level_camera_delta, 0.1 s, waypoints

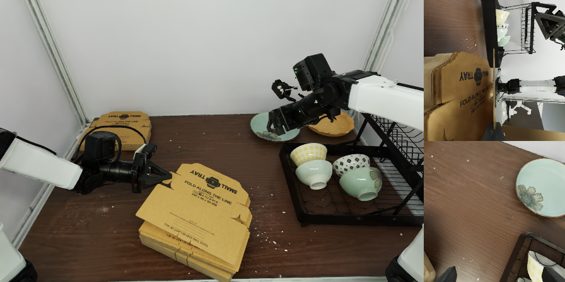R 190 441 592, -29 78 56, 89 1 45, 81. L -132 520 469, 98 21 3, 21 -97 -10, 3. Camera 654, -1 65 76, 100 2 0

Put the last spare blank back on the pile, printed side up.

R500500499499500500499 L500520495502500515529
